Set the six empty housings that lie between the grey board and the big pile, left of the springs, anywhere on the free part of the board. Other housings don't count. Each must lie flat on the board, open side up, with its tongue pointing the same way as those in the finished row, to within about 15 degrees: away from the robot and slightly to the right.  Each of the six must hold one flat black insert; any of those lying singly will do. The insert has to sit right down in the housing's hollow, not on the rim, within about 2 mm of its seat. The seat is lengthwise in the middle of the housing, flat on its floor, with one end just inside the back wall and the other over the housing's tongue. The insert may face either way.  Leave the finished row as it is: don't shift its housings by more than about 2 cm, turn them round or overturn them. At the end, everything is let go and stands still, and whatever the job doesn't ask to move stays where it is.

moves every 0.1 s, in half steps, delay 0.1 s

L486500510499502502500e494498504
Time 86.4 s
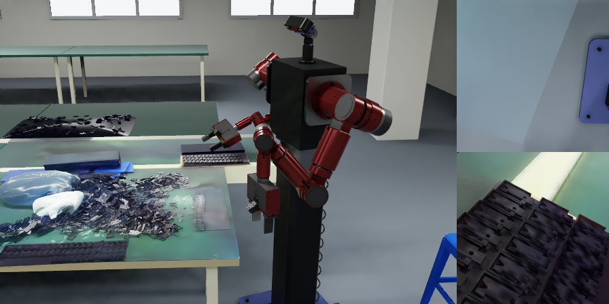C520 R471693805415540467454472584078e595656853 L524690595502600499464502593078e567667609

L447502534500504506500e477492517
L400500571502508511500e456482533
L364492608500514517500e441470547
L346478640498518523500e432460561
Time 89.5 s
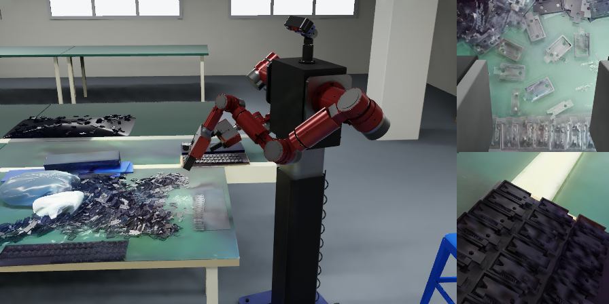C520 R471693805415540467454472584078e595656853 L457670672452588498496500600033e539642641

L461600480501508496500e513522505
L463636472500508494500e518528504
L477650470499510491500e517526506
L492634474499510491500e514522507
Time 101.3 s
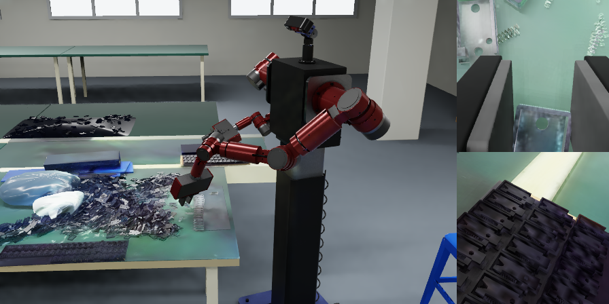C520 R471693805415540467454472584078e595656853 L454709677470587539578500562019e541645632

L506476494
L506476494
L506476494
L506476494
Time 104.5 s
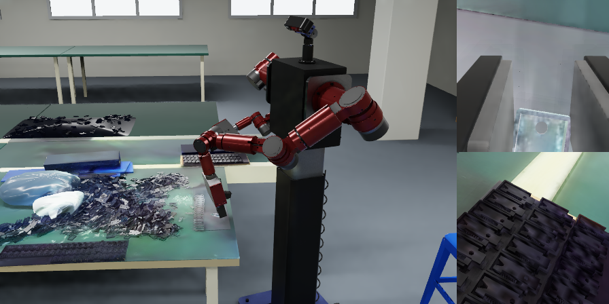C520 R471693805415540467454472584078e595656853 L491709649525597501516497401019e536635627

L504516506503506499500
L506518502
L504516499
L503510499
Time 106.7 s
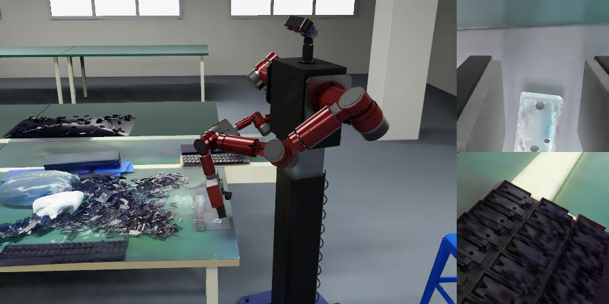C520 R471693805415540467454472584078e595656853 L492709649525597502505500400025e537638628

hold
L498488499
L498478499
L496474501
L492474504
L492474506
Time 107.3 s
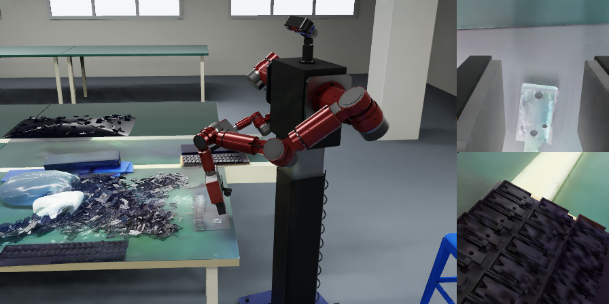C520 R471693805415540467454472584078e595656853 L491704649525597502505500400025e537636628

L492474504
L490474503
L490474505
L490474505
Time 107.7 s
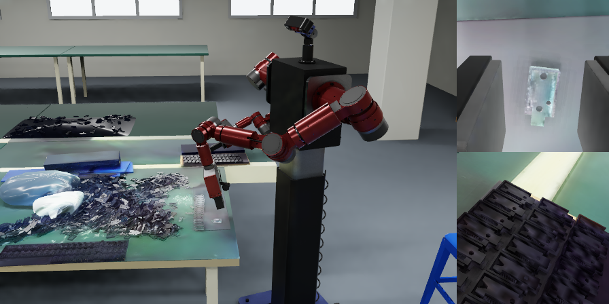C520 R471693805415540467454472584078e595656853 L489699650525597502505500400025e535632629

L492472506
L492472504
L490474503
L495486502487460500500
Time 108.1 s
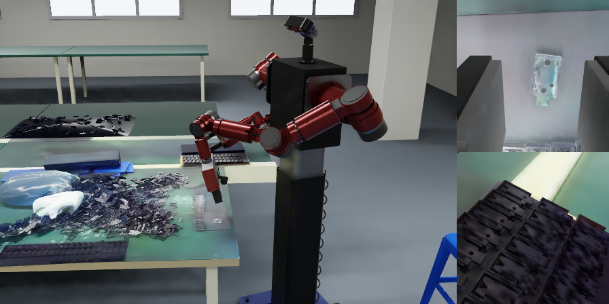C520 R471693805415540467454472584078e595656853 L488694651525597502505500400025e534627631

L497496501477418498500
L499500502477408498500
L499498502475408499500
L501500503475408499500
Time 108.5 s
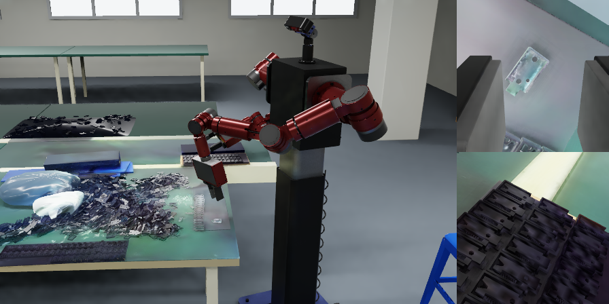C520 R471693805415540467454472584078e595656853 L487692651525597501560485422025e533626633

L501500503477408500500
L500502500477408498500
L500502500477408498500
L501500503475410499500
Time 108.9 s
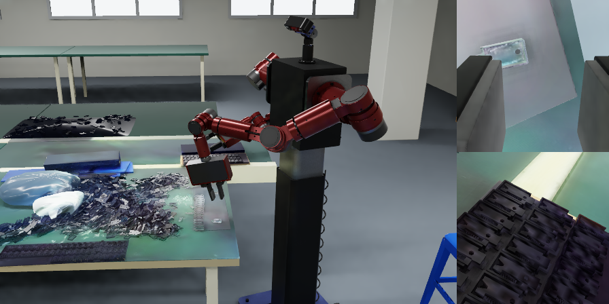C520 R471693805415540467454472584078e595656853 L488692651525597500596475486025e534627634

L501502503475410499500
L501500503477408498500
L501500503477408498500e499498497
L499500502475410499500e499498497
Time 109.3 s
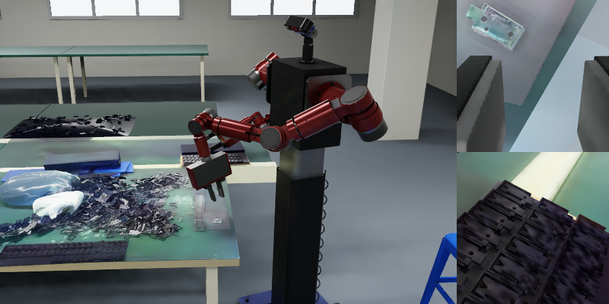C520 R471693805415540467454472584078e595656853 L488692652526596500579478557025e534628636

L499500496473408499500
L500500500487450500500
L501500503500492500500
hold
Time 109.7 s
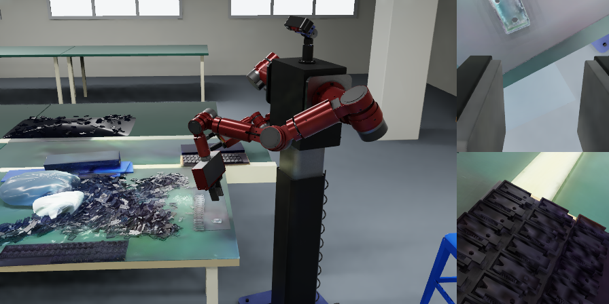C520 R471693805415540467454472584078e595656853 L488692652526596500542488590025e534628636

hold
hold
L496504499497498501500e499500502
L486514493491492507500e501508503
L473526486485484514500e505518504
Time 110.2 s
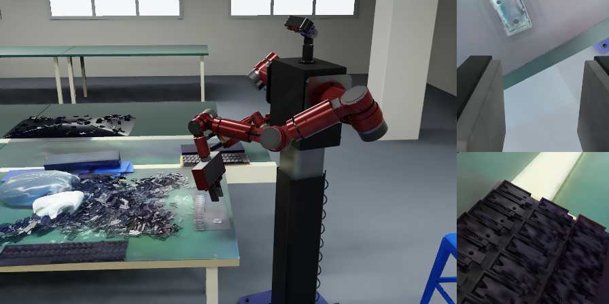C520 R471693805415540467454472584078e595656853 L487693652525597499541490591025e534629636

L464540481481478519500e507526505
L454544479478474526500e511534506
L445546480477472534500e515542505
L438546484478472539500e517546506
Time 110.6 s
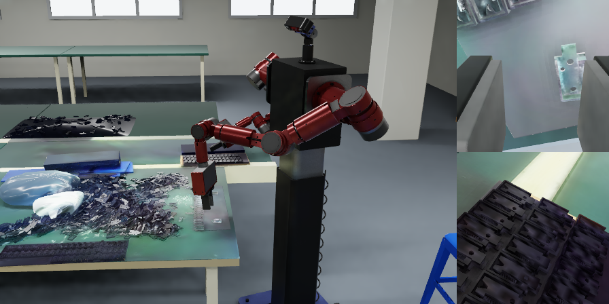C520 R471693805415540467454472584078e595656853 L477701647508599487523511597025e536634638

L434542489480472544500e519546511
L434532502485474548500e523550513
L434524517491478550500e526548511
L435514534496484552500e525546513
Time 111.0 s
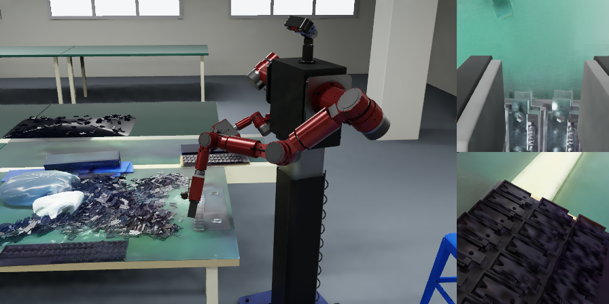C520 R471693805415540467454472584078e595656853 L461708646477593472495527596025e540644640

L441506547503488552500e528546512
L451500559508492550500e529544513
L461494569512498545500e529540515
L472490573514502537500e525534513
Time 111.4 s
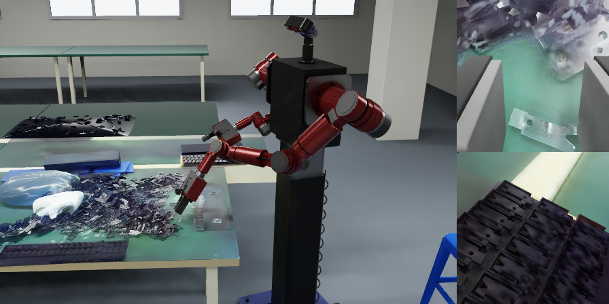C520 R471693805415540467454472584078e595656853 L448707657445579472477518596025e546653642

L481488572515504531500e523528513
L490490562515504524500e519522511
L496492552512504519500e514516507
L500496530505502510500e507508505
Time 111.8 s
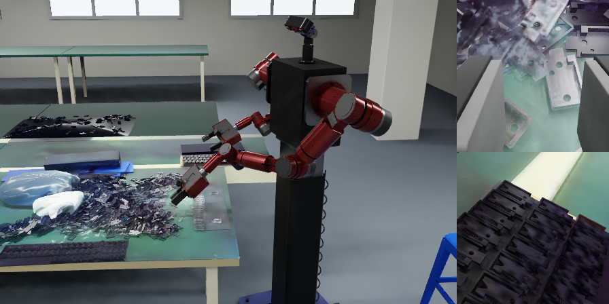C520 R471693805415540467454472584078e595656853 L443704671428567481477502597025e550658645

L501500509e501502503
hold
hold
hold
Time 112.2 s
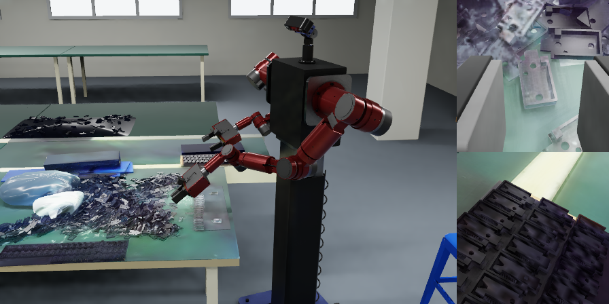C520 R471693805415540467454472584078e595656853 L443704674426565483477500597025e551659645

hold
L492508497
L486516497
L484514496
L484514496e500492523
L486514497e500492523
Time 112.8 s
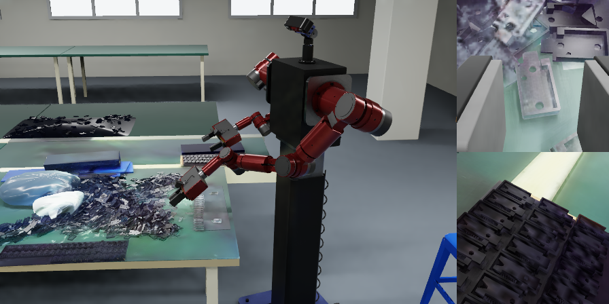C520 R471693805415540467454472584078e595656853 L440707673426564483477500597025e549657646

L491518501
L486516497500498500500
L484516496
L486514497
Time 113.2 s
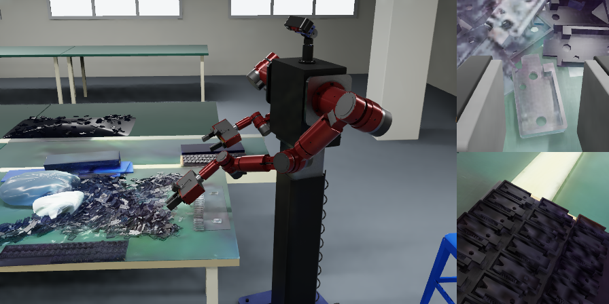C520 R471693805415540467454472584078e595656853 L438711672426565482477500597025e548654650

L489514496
L494508498500500500495
L498500499500500500495
L498498499500500500491
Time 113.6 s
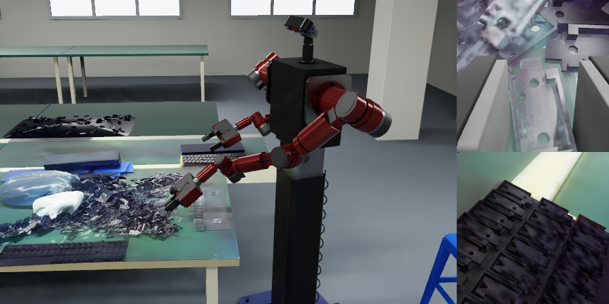C520 R471693805415540467454472584078e595656853 L436714672426565482476500597021e546651651

L498498499500500500491
L499498502500500500491
L499500502500500500495
L500500500500500500495
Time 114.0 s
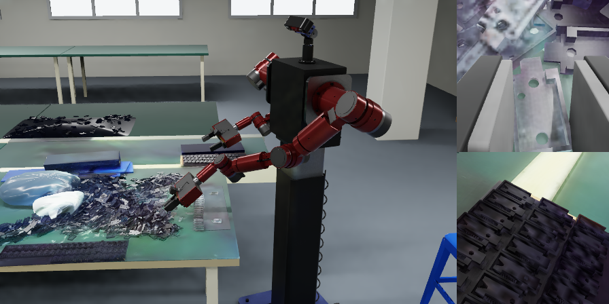C520 R471693805415540467454472584078e595656853 L436714672426565482476500597019e546650651

L500488500500500500495
L500480500500500500506
L504476499
L507476498
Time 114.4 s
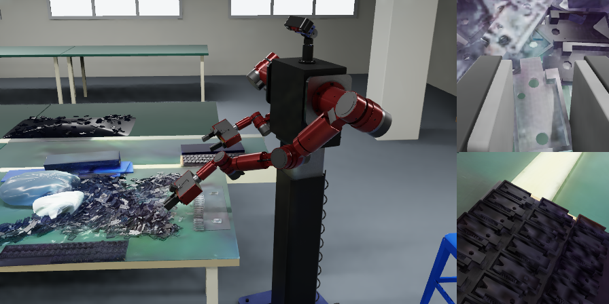C520 R471693805415540467454472584078e595656853 L436710672426565482476500597019e546652650

L510478497
L510476497
L509476499
L509476499
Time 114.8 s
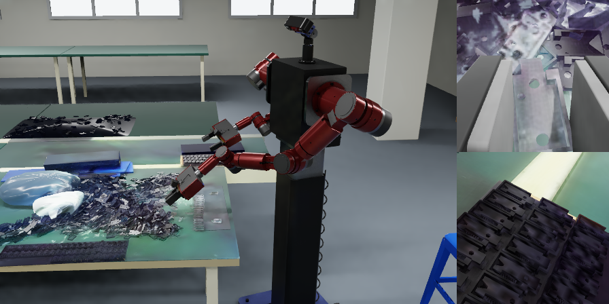C520 R471693805415540467454472584078e595656853 L438705671426565482476500597019e549655648

L509476499
L509476499
L504488499
hold
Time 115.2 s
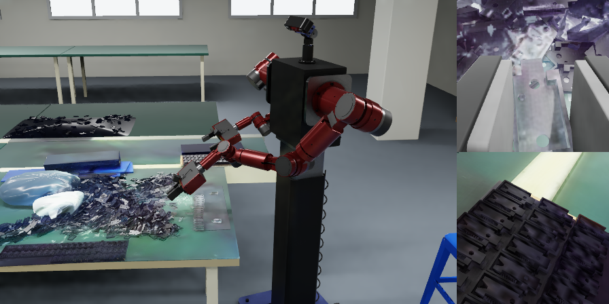C520 R471693805415540467454472584078e595656853 L439700671426565482476500597019e550657647

hold
hold
L503500499e501502498
L509504493e508512490
L519510483498504499500e516524478
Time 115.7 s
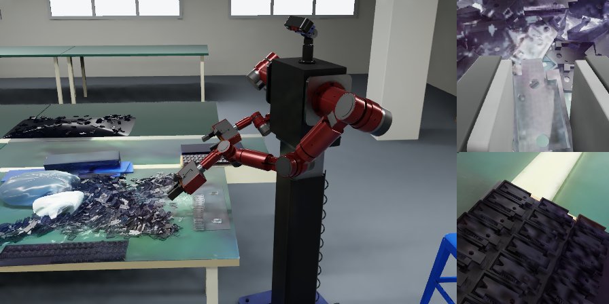C520 R471693805415540467454472584078e595656853 L440700671426565482476500597019e551658646

L531514477499506497500e527536465
L544518473499506497500e536544458
L554520473499508497500e545548452
L566522475499510497500e554550449
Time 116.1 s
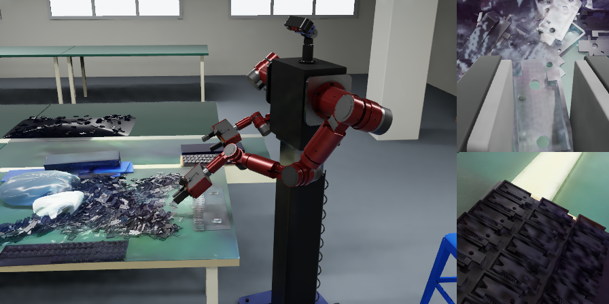C520 R471693805415540467454472584078e595656853 L447702666426565485481501598019e557665639

L578520479499512496500e559548447
L584520483500514494500e562542446
L588518487502516494500e564536446
L586516490502516494500e562530450
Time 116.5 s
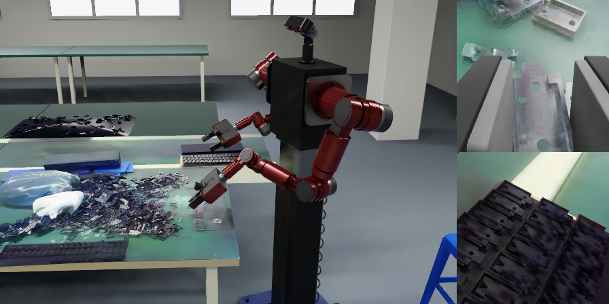C520 R471693805415540467454472584078e595656853 L464705663427568492491501600019e568674629

L580512495500516494500e555522458
L569508497500514494500e546516467
L552504497502510494500e534510476
L532502499501506496500e521506484
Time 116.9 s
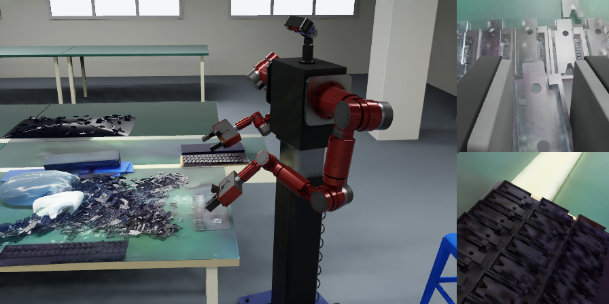C520 R471693805415540467454472584078e595656853 L479707662429571501501500600019e579679621

L513502500e508502494
hold
hold
hold
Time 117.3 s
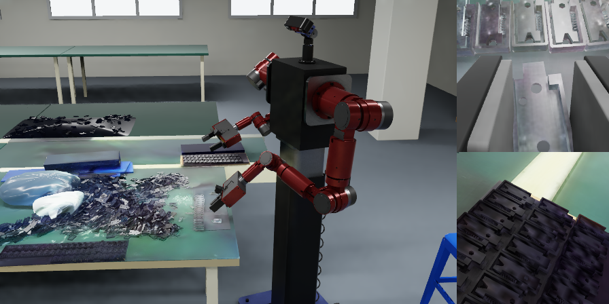C520 R471693805415540467454472584078e595656853 L482707662430571502503500600019e581680620

hold
L503508499
L504516499
L506518500e531516532
L504518499e535520544
L505520504
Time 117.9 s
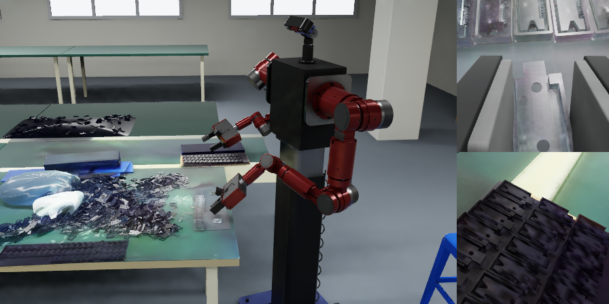C520 R471693805415540467454472584078e595656853 L482710661430571502504501600019e585681622

L504518501
L502510501500498500514e516506521
L501504498500498500507e512506521
hold
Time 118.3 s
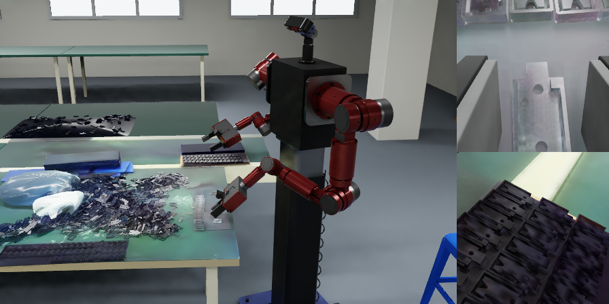C520 R471693805415540467454472584078e595656853 L483713661430571502503501600027e588683626

hold
hold
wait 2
L500488500
L500478500
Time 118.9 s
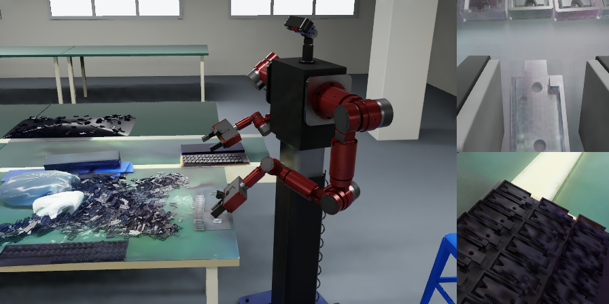C520 R471693805415540467454472584078e595656853 L483712661430571502503500600026e588683628

L502472501e506504530
L506472500e514506539
L509476503
L509476503
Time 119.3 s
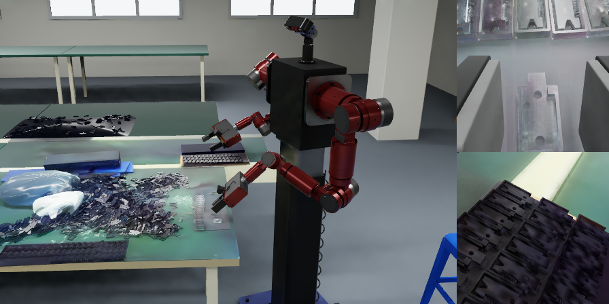C520 R471693805415540467454472584078e595656853 L484707661430571502503500600026e589684632

L508474501
L508474501e508502532
L504484501e510502531
L501498503
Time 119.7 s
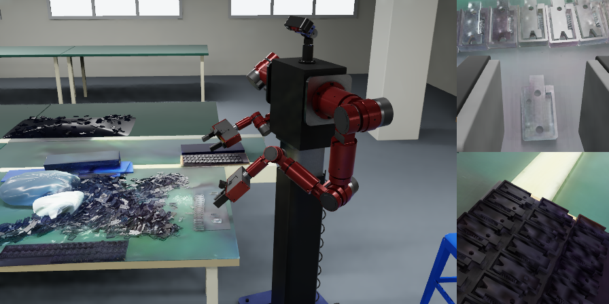C520 R471693805415540467454472584078e595656853 L485702661430571502503501600026e590684635

hold
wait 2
L494502500498504499500e494498498
L474508501495510496500e475492498
L450516503489518494500e451484500
